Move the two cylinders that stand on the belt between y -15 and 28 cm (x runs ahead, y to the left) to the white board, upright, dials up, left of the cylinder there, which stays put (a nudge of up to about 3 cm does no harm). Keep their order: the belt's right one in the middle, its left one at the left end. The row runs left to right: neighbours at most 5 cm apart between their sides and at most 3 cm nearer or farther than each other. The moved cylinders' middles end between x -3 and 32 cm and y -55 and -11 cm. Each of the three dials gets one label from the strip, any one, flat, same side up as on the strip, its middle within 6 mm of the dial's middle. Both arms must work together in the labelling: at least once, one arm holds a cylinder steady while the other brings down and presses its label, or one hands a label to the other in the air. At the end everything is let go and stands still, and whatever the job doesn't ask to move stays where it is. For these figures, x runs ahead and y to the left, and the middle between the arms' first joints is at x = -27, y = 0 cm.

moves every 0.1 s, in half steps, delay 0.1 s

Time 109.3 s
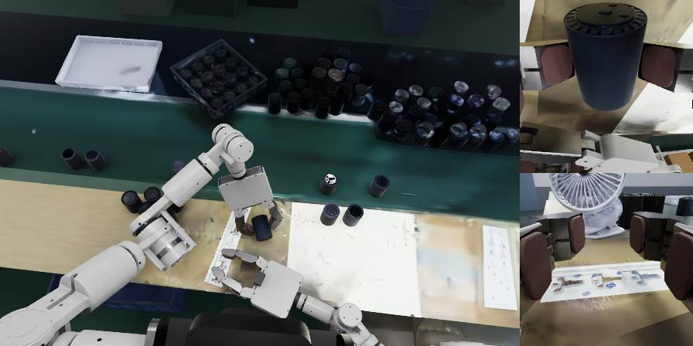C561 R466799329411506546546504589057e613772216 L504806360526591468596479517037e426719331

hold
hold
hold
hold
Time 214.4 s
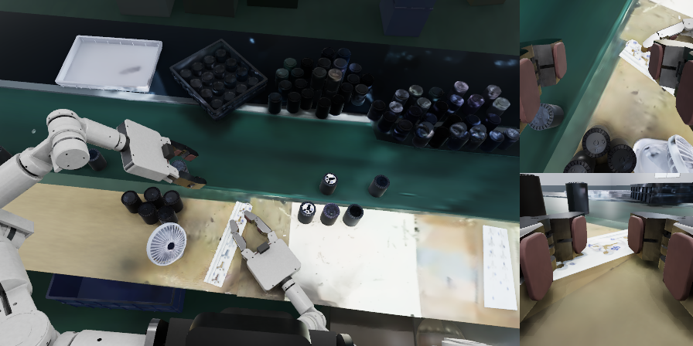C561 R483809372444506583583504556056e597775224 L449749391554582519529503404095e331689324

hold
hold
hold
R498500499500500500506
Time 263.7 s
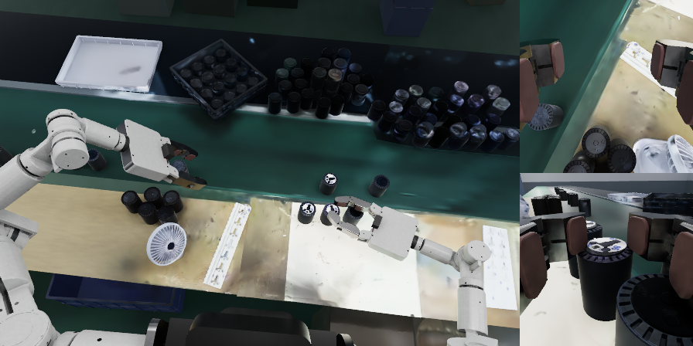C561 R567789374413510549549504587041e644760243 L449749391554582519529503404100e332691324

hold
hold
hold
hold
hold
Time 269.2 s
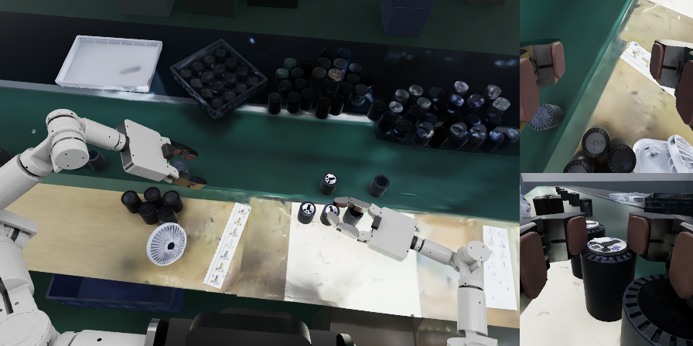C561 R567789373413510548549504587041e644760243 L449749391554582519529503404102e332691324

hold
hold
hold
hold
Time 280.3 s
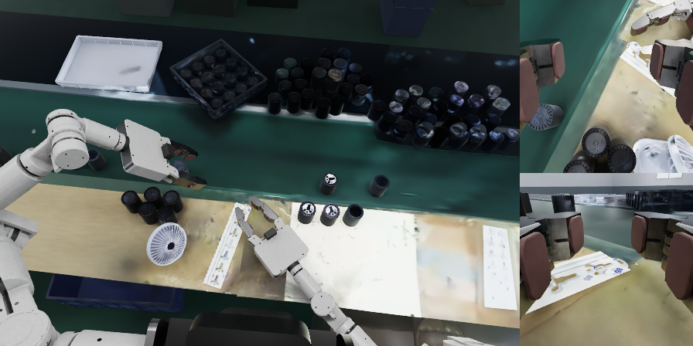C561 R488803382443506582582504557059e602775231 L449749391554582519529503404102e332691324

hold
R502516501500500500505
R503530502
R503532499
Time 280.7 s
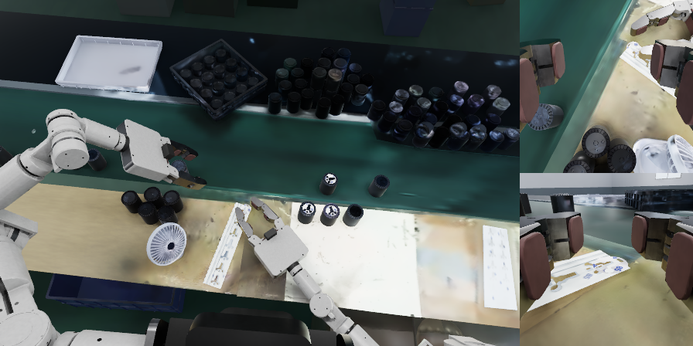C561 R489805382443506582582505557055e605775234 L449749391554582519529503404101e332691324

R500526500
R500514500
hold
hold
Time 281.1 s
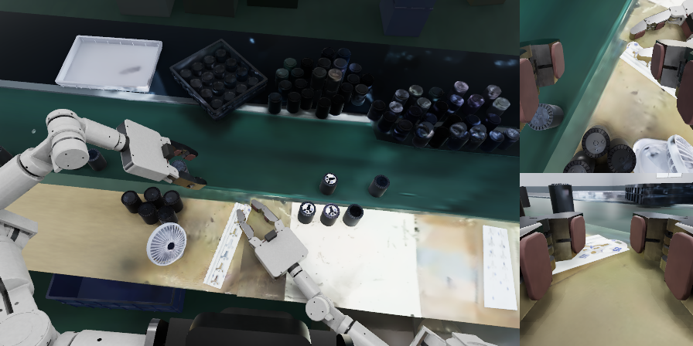C561 R489809382443506582582505557055e609774240 L449749391554582519529503404101e332691324

R500500500500500500506
hold
hold
R500500500500500500507
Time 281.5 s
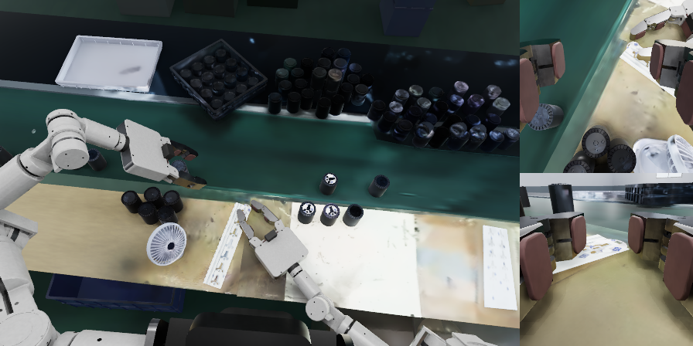C561 R489809382443506582582505557060e609774240 L449749391554582519529503404102e332691324

hold
hold
hold
hold
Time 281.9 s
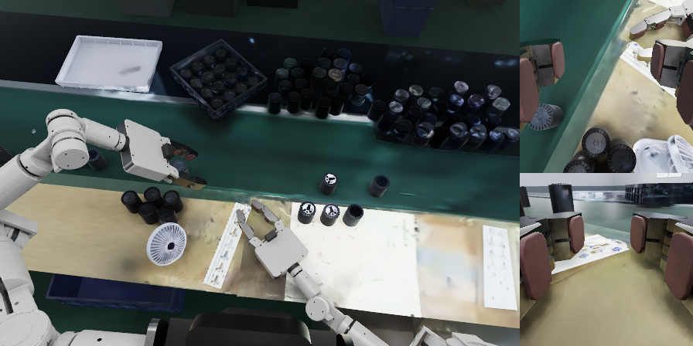C561 R489809382443506582582505557060e609774240 L449749391554582519529503404101e332691324

hold
hold
R500500500500500500505
hold
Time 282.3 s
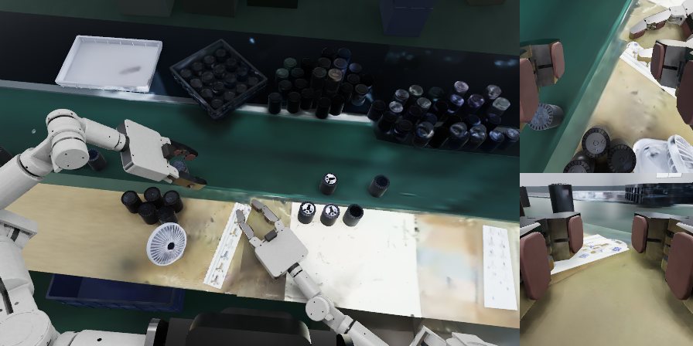C561 R489809382443506582582505557057e609774240 L449749391554582519529503404101e332691324

hold
R500500500500500500506
hold
hold
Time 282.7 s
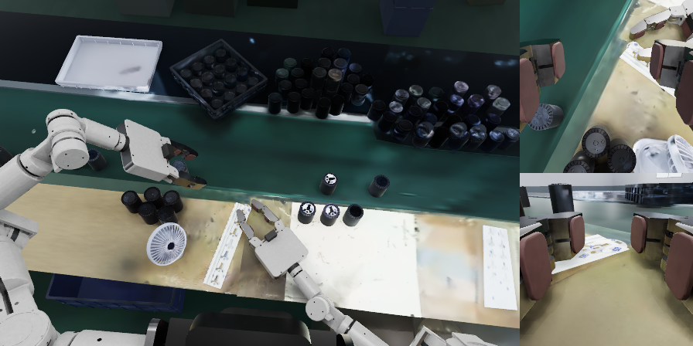C561 R489809382443506582582505557054e609774240 L449749391554582519529503404102e332691324

R500500500500500500506
hold
hold
hold
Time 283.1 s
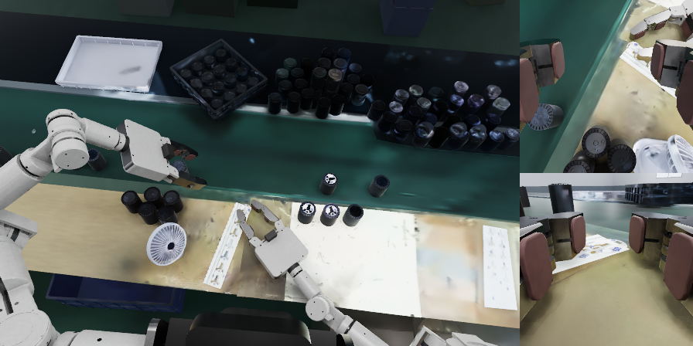C561 R489809382443506582582505557057e609774240 L449749391554582519529503404100e332691324

hold
hold
hold
R500502500500500500506
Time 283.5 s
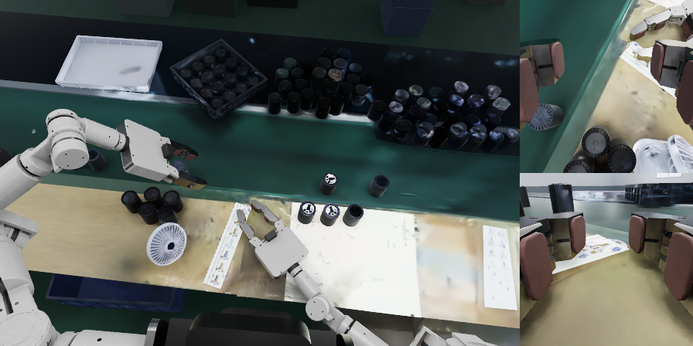C561 R489809382443506582582505557061e609774240 L449749391554582519529503404102e332691324

hold
hold
R502500501500500500507
hold
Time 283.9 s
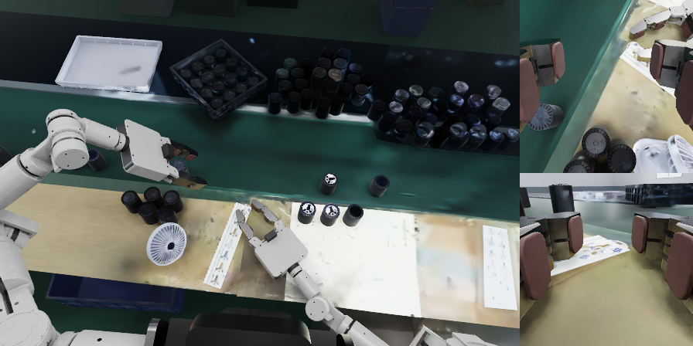C561 R489809382443506582582505557059e609774240 L449749391554582519529503404102e332691324

hold
R500500500500500500505
hold
hold
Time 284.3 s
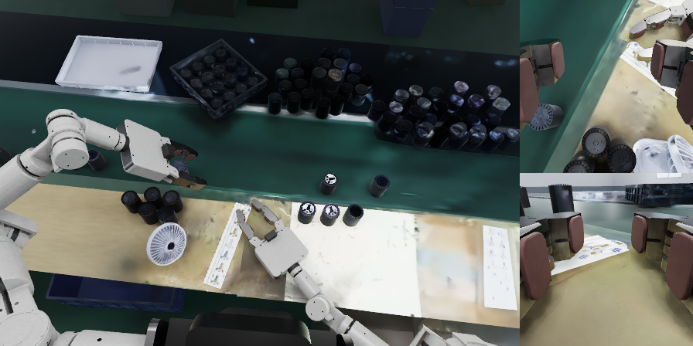C561 R489809382443506582582505557055e609774240 L449749391554582519529503404100e332691324

hold
hold
hold
hold
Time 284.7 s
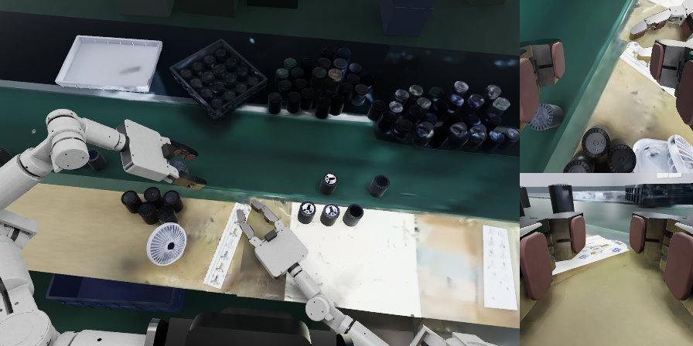C561 R489809382443506582582505557055e609774240 L449749391554582519529503404102e332691324

R500500500500500500506
hold
hold
R500500500500500500507
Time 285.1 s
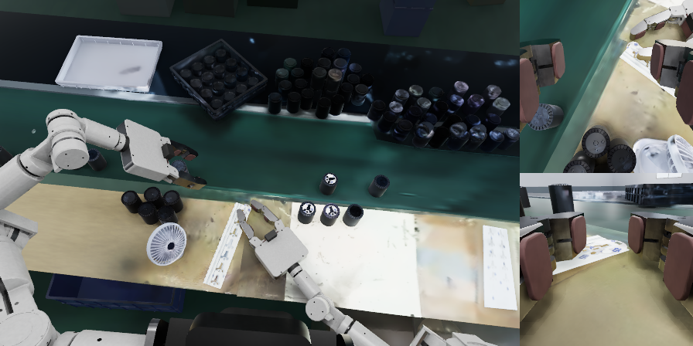C561 R489809382443506582582505557061e609774240 L449749391554582519529503404101e332691324

hold
hold
R500500500500500500505
hold
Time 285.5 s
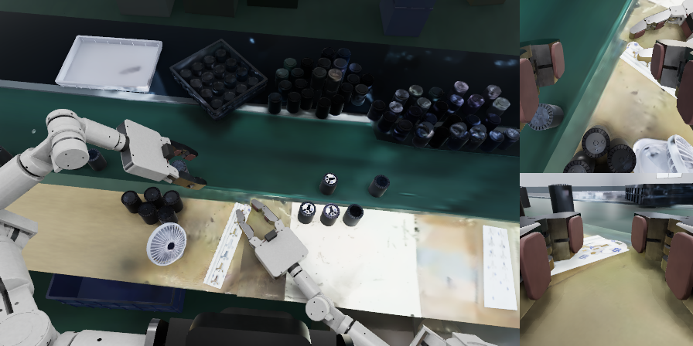C561 R489809382443506582582505557060e609774240 L449749391554582519529503404101e332691324

hold
R500500500500500500505
hold
hold
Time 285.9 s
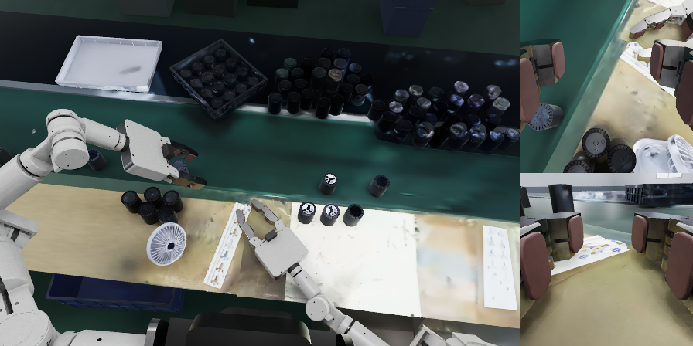C561 R489809382443506582582505557055e609774240 L449749391554582519529503404102e332691324

hold
hold
hold
hold
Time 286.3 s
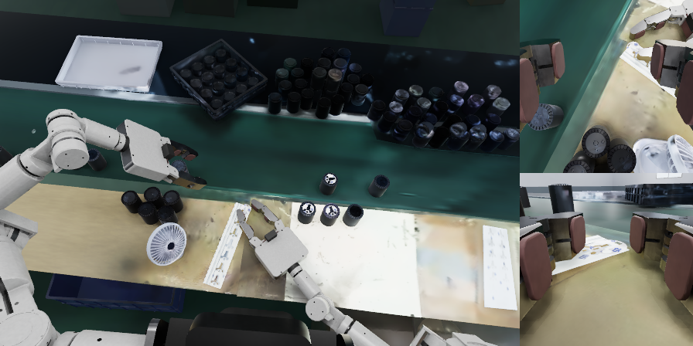C561 R489809382443506582582505557056e609774240 L449749391554582519529503404101e332691324

R500500500500500500505
R500500500
hold
R500500500500500500507
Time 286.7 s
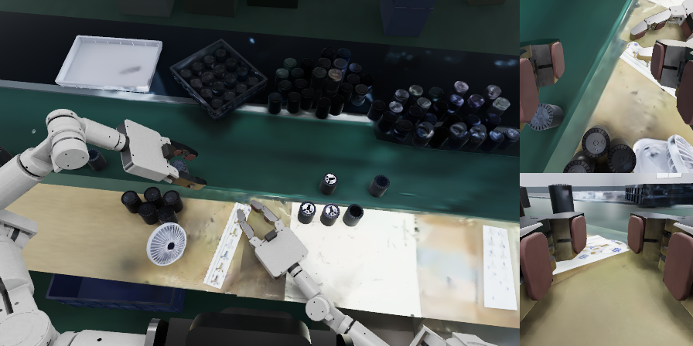C561 R489809382443506582582505557060e609774240 L449749391554582519529503404101e332691324

hold
hold
R498500499500500500506
hold
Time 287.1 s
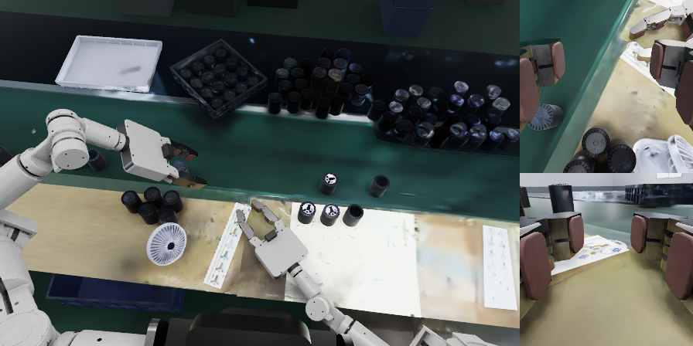C561 R489809382443506582582505557060e609774240 L449749391554582519529503404102e332691324

hold
hold
hold
hold
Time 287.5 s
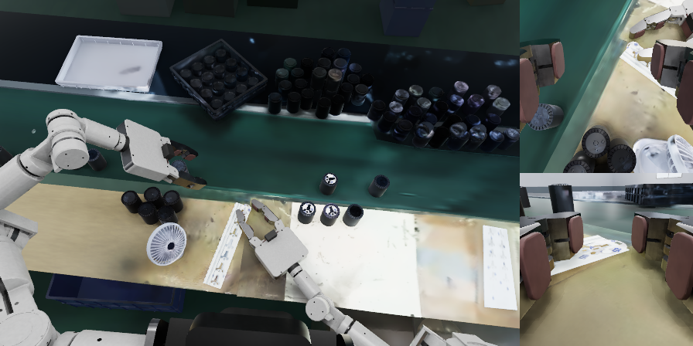C561 R489809382443506582582505557056e609774240 L449749391554582519529503404100e332691324

hold
R500498500500500500506
hold
hold
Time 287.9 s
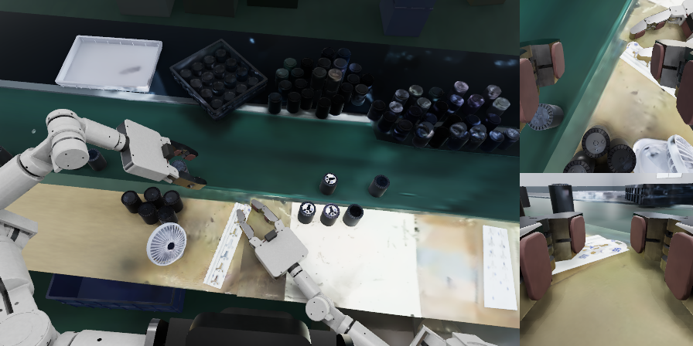C561 R489809382443506582582505557055e609774240 L449749391554582519529503404102e332691324

R499502502500500500506
R499504502
R501506498
R500506500500500500507
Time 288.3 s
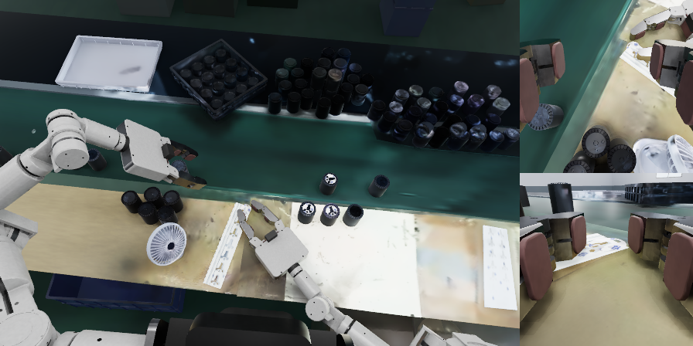C561 R489809382443506582582505557061e609774240 L449749391554582519529503404102e332691324

R500504500
R500502500e490502490
R500504500500500500505e489502488
R500506500
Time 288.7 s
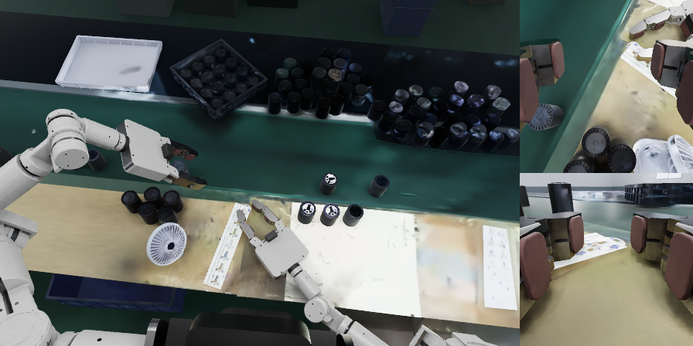C561 R489810382443506582582504557059e609774240 L449749391554582519529503404100e332691324

hold
R500502500
R500504500
hold
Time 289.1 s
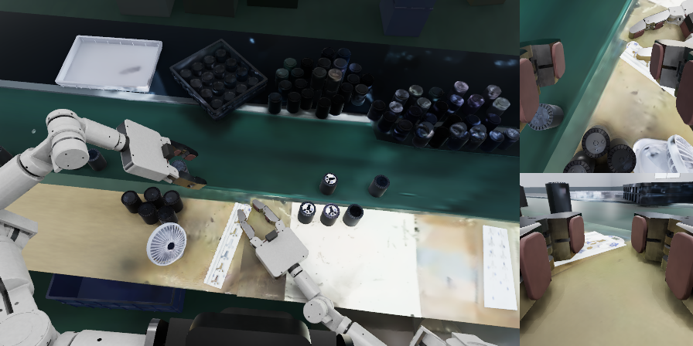C561 R490810383444506582583505556057e608774240 L449749391554582519529503404102e332691324

Re493502493
Re491502492
hold
hold
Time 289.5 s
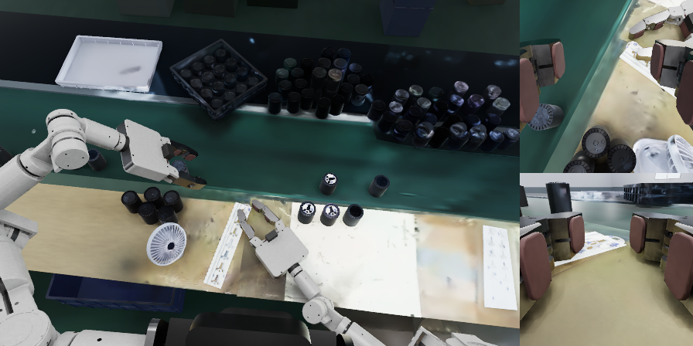C561 R490810383444506582583505556059e608774240 L449749391554582519529503404101e332691324

hold
hold
hold
hold
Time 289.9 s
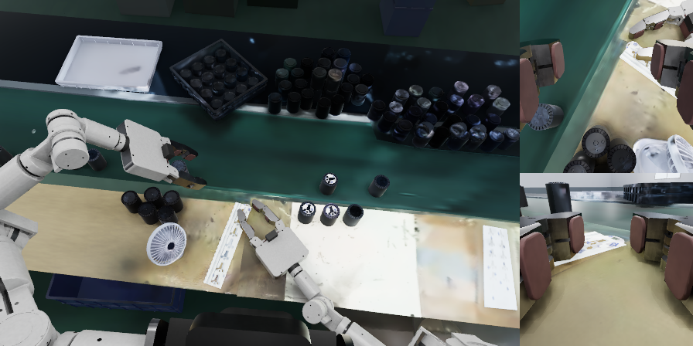C561 R490810383443506582582505556058e608774240 L449749391554582519529503404101e332691324

hold
hold
hold
hold
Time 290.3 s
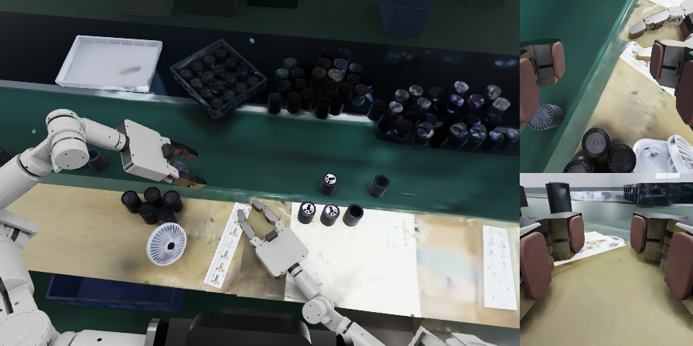C561 R490810383443506582582505556058e608774240 L449749391554582519529503404102e332691324

hold
hold
hold
hold
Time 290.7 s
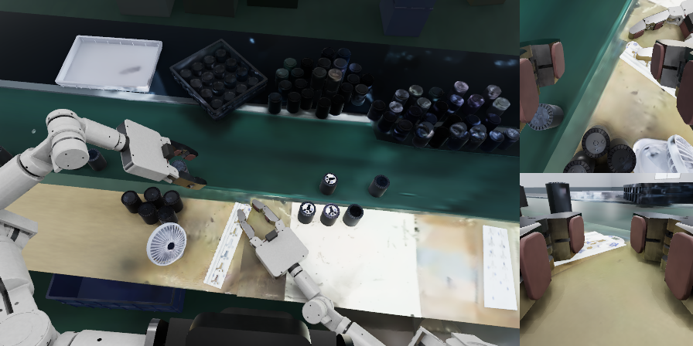C561 R490810383443506582582505556058e608774240 L449749391554582519529503404100e332691324

hold
hold
hold
hold
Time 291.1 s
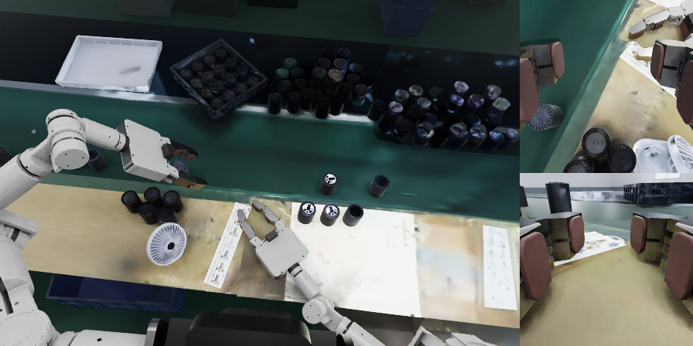C561 R490810383443506582582505556058e608774240 L449749391554582519529503404101e332691324

hold
hold
hold
hold
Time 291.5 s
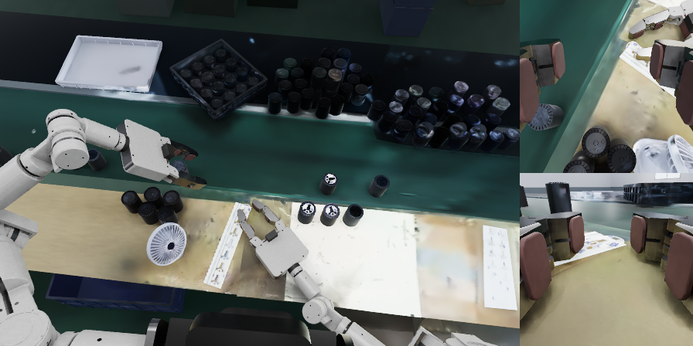C561 R490810383443506582582505556058e608774240 L449749391554582519529503404102e332691324

hold
hold
hold
hold
hold
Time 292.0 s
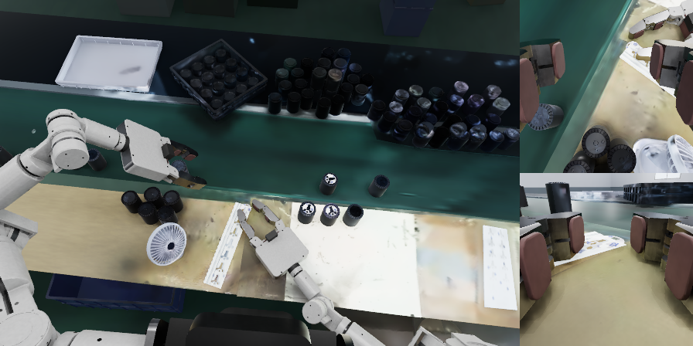C561 R490810383443506582582505556058e608774240 L449749391554582519529503404102e332691324

hold
hold
hold
hold
hold
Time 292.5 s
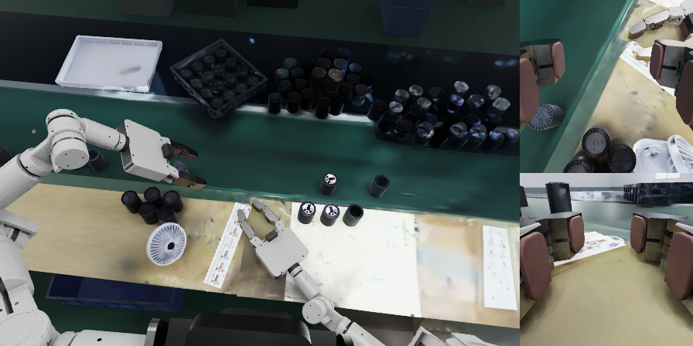C561 R490810383443506582582505556058e608774240 L449749391554582519529503404102e332691324

hold
hold
hold
hold
hold
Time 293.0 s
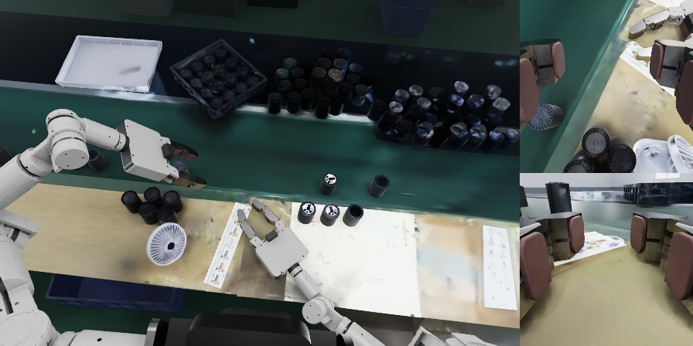C561 R490810383443506582582505556058e608774240 L449749391554582519529503404102e332691324

hold
hold
hold
hold
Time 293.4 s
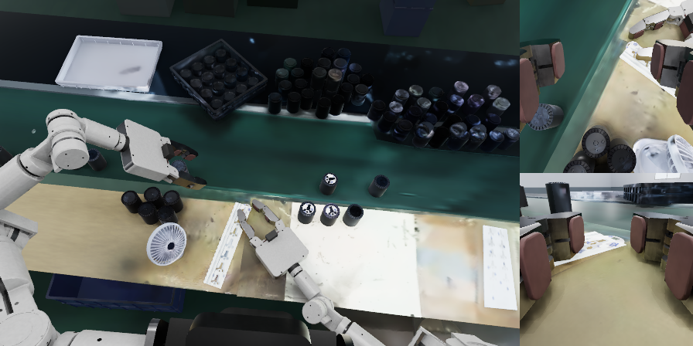C561 R490810383443506582582505556058e608774239 L449749391554582519529503404100e332691324

hold
hold
hold
hold
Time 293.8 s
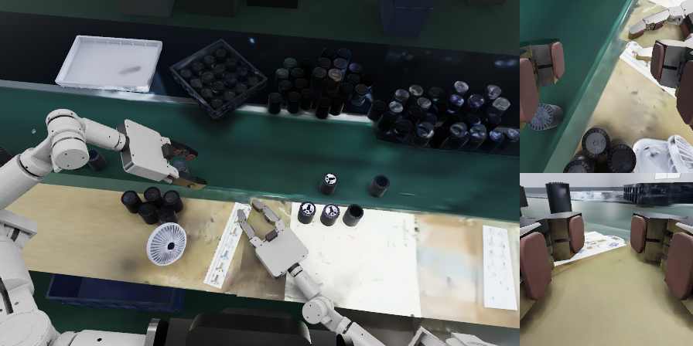C561 R490810383443506582582505556058e608774239 L449749391554582519529503404101e332691324

hold
hold
hold
hold
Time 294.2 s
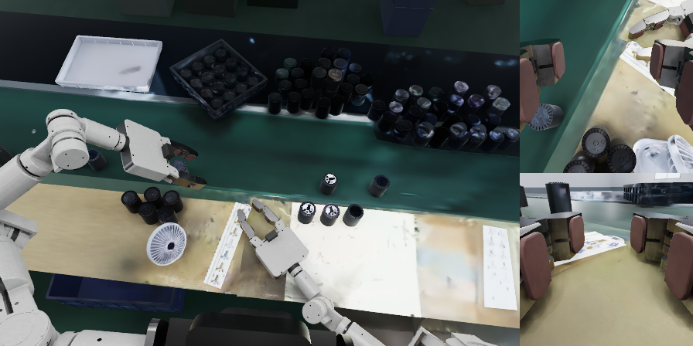C561 R490810383443506582582505556058e608774239 L449749391554582519529503404102e332691324

hold
hold
hold
hold
hold
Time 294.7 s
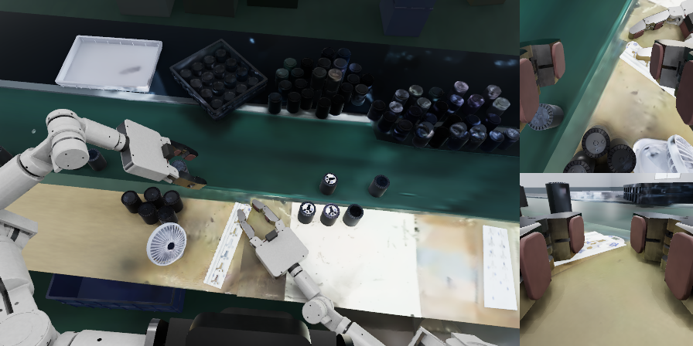C561 R490810383443506582582505556058e608774239 L449749391554582519529503404102e332691324

hold
R500494500
R500486500
R499490502
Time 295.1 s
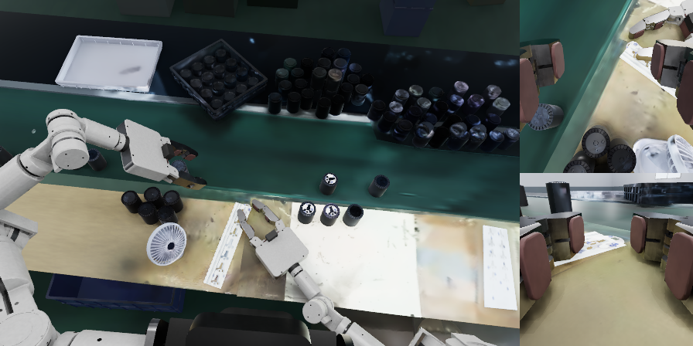C561 R490810383443506582582504557058e607774239 L449749391554582519529503404100e332691324

R496498502
R496502502
R500502500
R500502500
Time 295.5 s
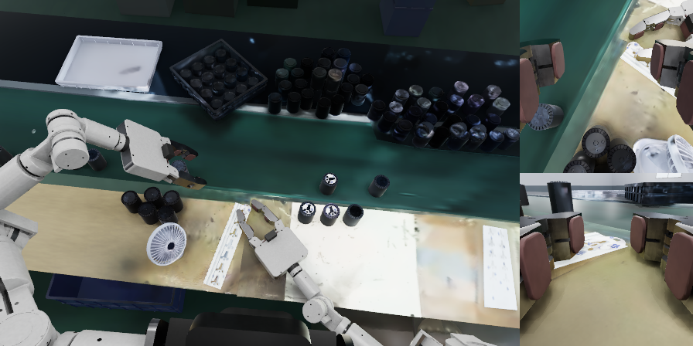C561 R489810383443506582582504557058e607775238 L449749391554582519529503404102e332691324

R500504500
R500504500
hold
R498504499e493502495
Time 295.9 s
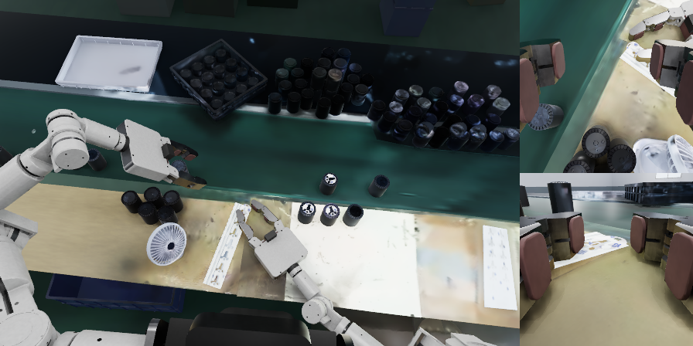C561 R489810383443506582582505557058e607775239 L449749391554582519529503404102e332691324

R499502502
hold
hold
hold
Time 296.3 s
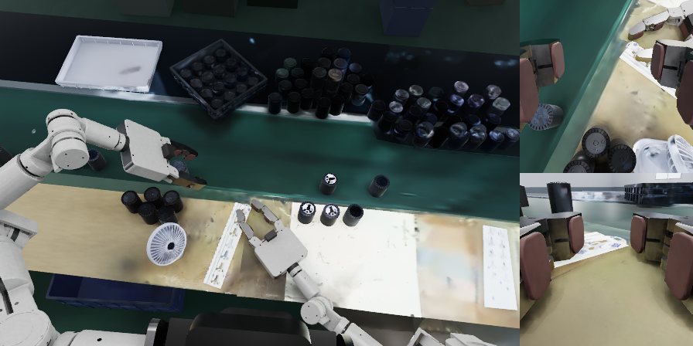C561 R489810383443506582582504557058e606775239 L449749391554582519529503404100e332691324

hold
hold
hold
hold
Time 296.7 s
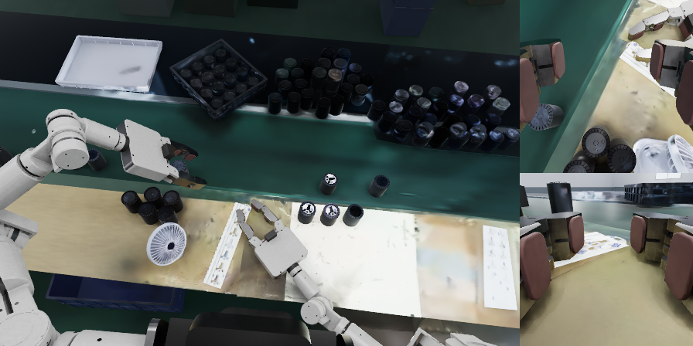C561 R489810383443506582582504557058e606775239 L449749391554582519529503404102e332691324

hold
hold
hold
hold
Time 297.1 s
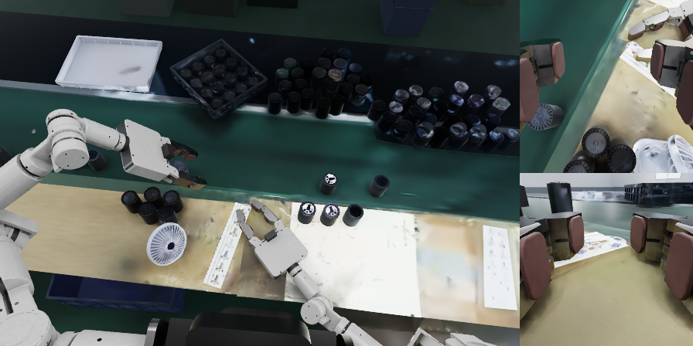C561 R489810383443506582582504557058e606775239 L449749391554582519529503404102e332691324

hold
hold
hold
hold
hold
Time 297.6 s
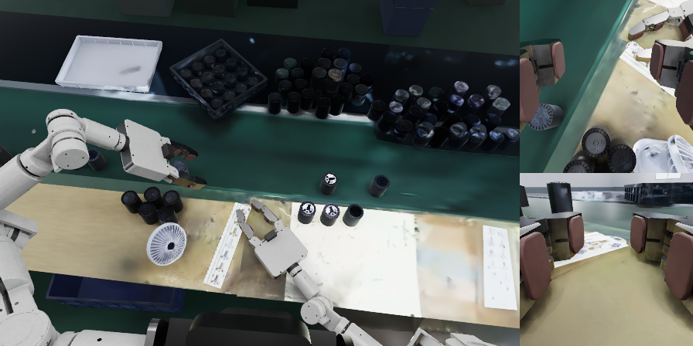C561 R489810383443506582582504557058e606775239 L449749391554582519529503404101e332691324

hold
hold
hold
R500500500501498498495
